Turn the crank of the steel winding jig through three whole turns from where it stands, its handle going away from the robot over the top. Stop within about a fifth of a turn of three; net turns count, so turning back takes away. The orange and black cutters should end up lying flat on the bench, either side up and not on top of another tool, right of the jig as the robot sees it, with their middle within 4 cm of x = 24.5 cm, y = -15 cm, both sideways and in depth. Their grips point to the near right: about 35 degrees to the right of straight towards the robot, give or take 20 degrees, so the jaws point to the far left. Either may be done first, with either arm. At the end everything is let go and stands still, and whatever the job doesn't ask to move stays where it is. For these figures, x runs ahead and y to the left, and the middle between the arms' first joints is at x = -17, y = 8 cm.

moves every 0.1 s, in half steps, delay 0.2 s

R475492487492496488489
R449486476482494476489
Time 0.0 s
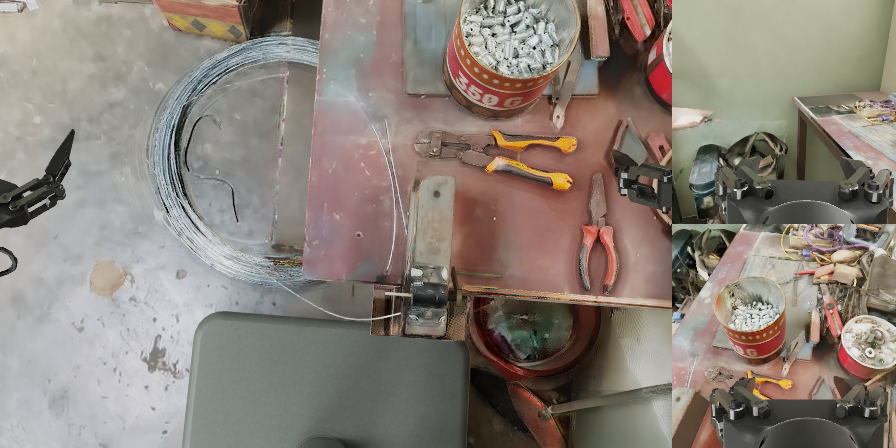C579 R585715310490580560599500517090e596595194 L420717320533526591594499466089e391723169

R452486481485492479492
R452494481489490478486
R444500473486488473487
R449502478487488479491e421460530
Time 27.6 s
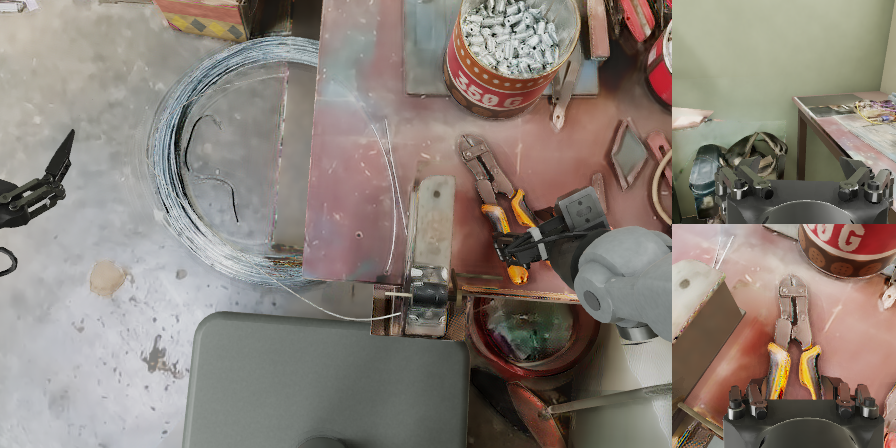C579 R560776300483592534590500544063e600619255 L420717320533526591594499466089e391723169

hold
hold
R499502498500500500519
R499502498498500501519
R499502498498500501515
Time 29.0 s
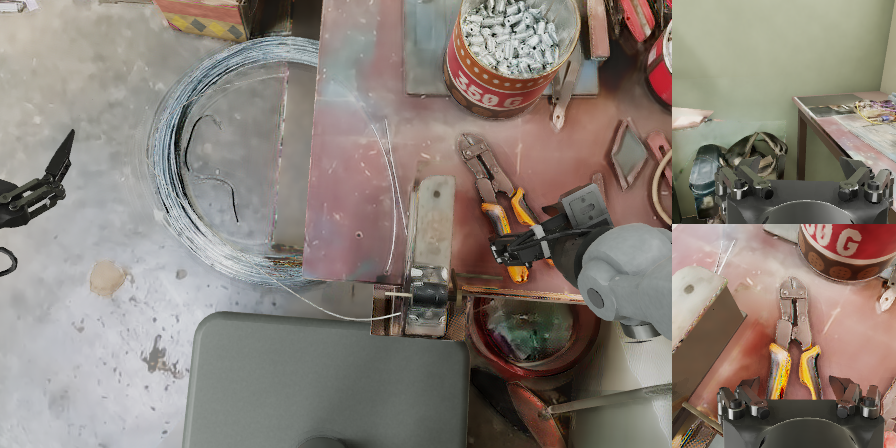C579 R561771300483593533590501544080e600615251 L420717320533526591594499466089e391723169

R503472518
R501496502
hold
hold
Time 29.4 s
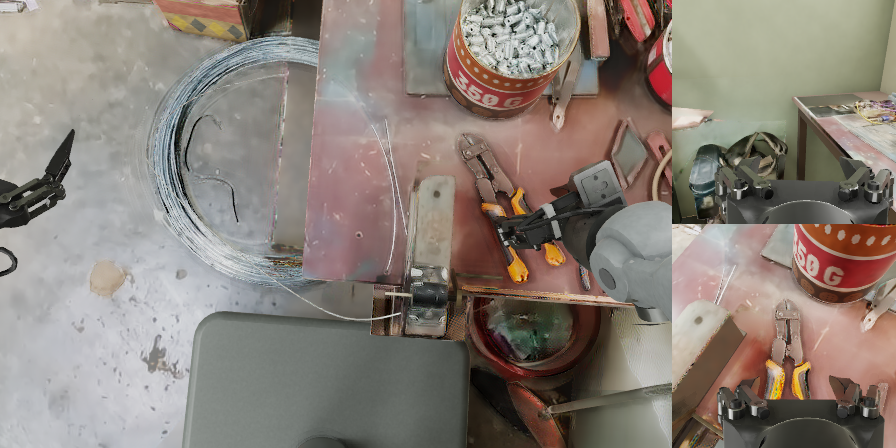C579 R561763304483592535589500545080e598610246 L420717320533526591594499466089e391723169

hold
hold
hold
hold
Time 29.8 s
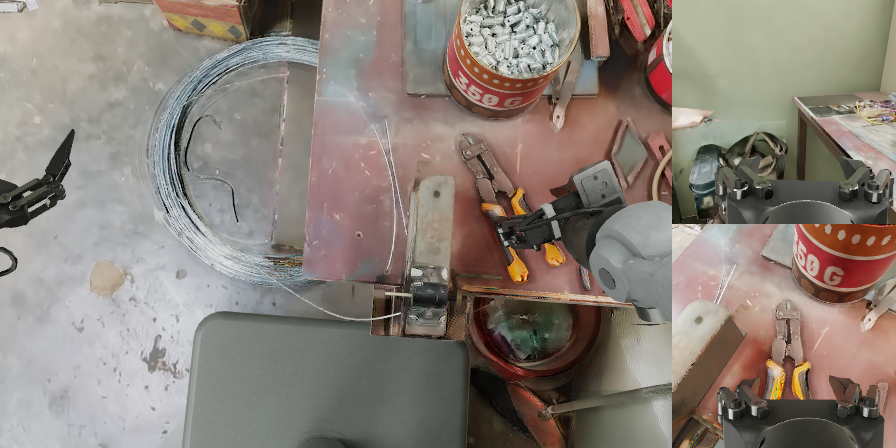C579 R561763304483592534589500545080e598610246 L420717320533526591594499466089e391723169

hold
hold
hold
hold
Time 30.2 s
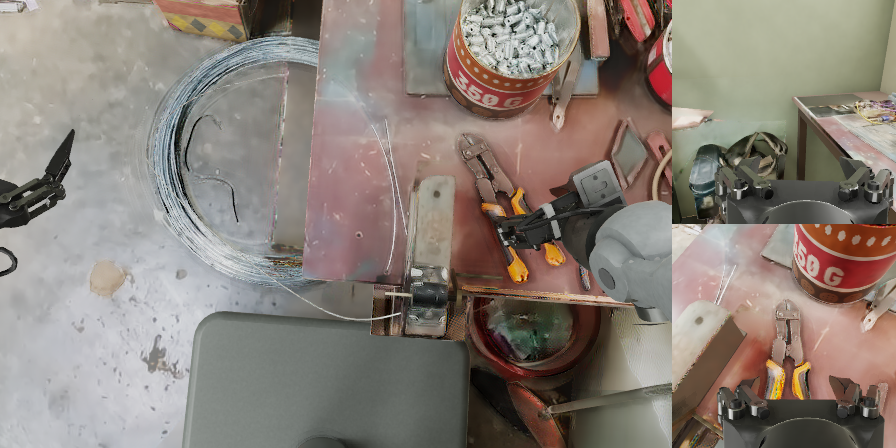C579 R561763304483592534589500545080e598610246 L420717320533526591594499466089e391723169

hold
hold
hold
hold
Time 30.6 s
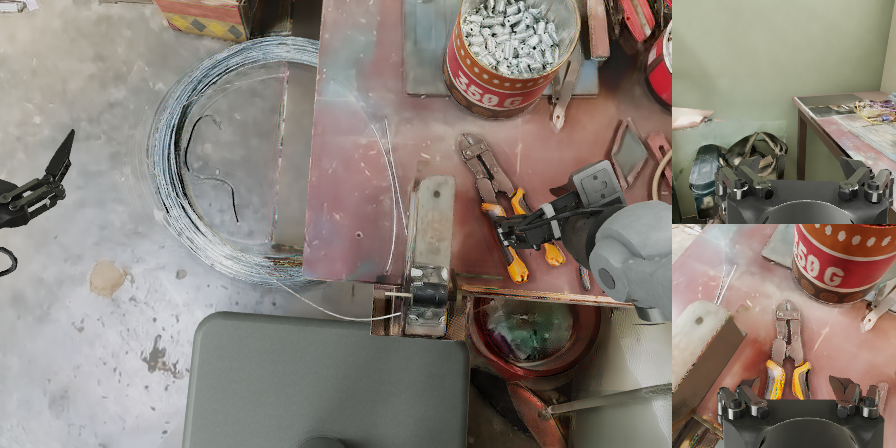C579 R561763304483592535589500545080e598610246 L420717320533526591594499466089e391723169

done
